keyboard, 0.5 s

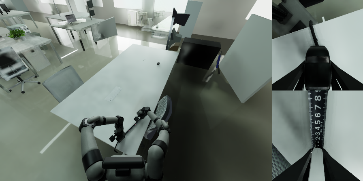R 64 1111 633, 4 100 3, -73 1 68, 22. L -166 1066 387, -16 97 -17, -73 0 68, 42. Camera 1141, 0 72 70, 100 0 0

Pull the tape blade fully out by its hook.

R> a1 x7 L> d1 w2 x11
